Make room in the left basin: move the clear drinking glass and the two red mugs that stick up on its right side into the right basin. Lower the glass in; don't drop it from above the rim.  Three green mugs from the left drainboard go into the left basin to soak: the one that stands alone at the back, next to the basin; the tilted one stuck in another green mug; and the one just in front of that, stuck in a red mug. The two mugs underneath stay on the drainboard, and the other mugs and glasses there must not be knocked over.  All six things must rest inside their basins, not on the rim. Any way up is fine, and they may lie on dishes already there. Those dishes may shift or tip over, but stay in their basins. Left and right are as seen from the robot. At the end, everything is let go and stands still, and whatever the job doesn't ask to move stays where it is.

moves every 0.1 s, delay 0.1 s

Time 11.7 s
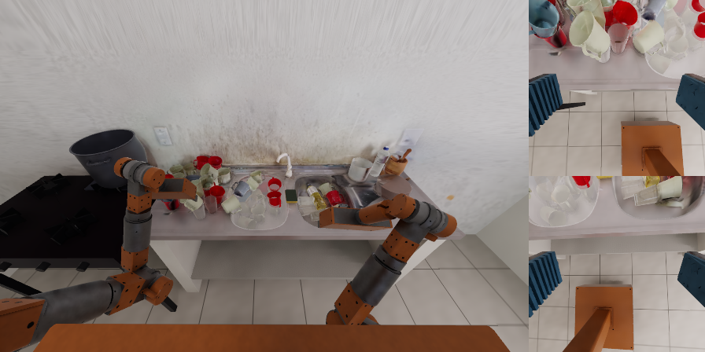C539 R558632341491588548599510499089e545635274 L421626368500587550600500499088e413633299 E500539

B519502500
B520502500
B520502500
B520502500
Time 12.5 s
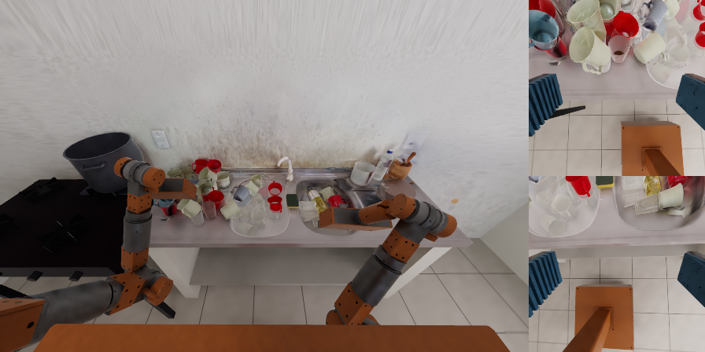C540 R560636342491588548599510499089e547639275 L424630370500587550600500499088e415636301 E500539

B519502500
B519502500
B519501500
B519501500
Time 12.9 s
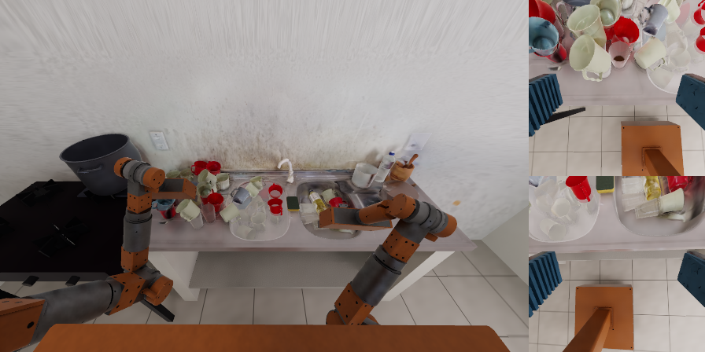C539 R556632346491588548599510499089e543635278 L420626372500587550600500499088e411632304 E500539

B519502500
B519502500
B519502500
B519502500
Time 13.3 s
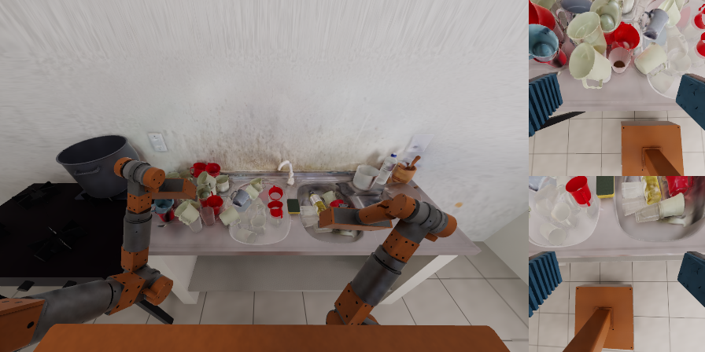C540 R553632341491588547599510500089e540635273 L416626366500587550600500500088e408632298 E500539

B519502500
B519502500
B519502500
B519502500
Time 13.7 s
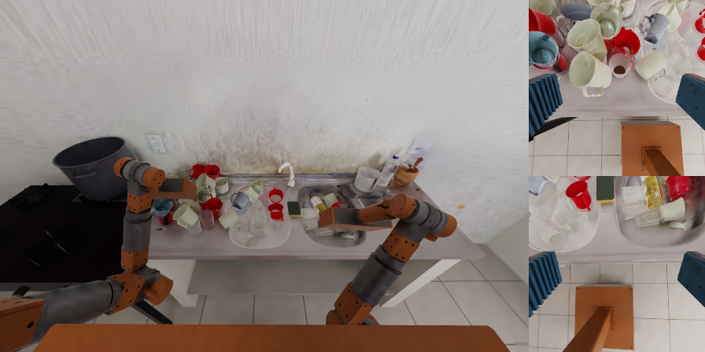C540 R558633344491588548599510499089e545637276 L422627371500587550600500499088e413634303 E500539

B519502500
B519502500
B519502500
B519502500
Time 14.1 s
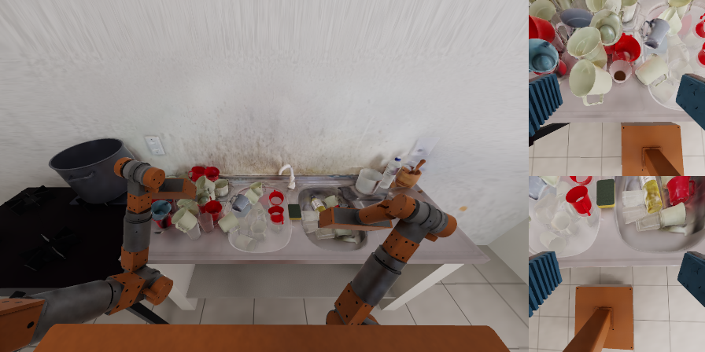C539 R559627344491588548599510499089e547631277 L423621371500587550600500499088e415628302 E500539

B519502500
B519502500
B519502500
B519501500
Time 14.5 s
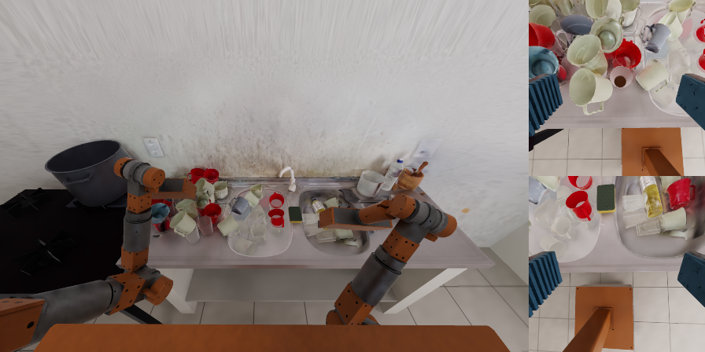C540 R560632343492588548599510498089e547635275 L424626370501587550600500498088e415633302 E500539

B519501500
B519502500
B519502500
B519502500
